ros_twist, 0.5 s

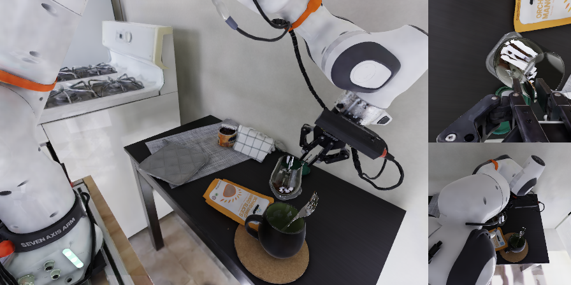R 581 -233 152, -11 34 -94, -26 90 35, 24. Camera 71 -422 511, 55 64 -54, 76 -65 1

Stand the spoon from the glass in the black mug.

twist: {linear: {x: 0.000, y: 0.000, z: -0.001}, angular: {x: 0.00, y: 0.01, z: 0.00}}
gripper: {position: 0.000}
